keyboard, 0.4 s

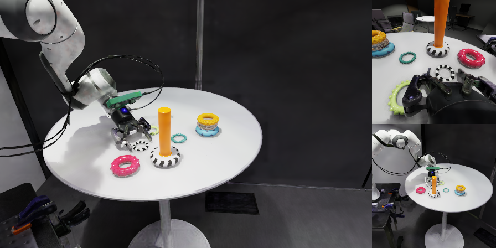R -166 471 691, 61 50 -62, -71 -1 -70, 83. Camera 482, 0 48 88, 100 0 0

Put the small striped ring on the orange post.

> x59
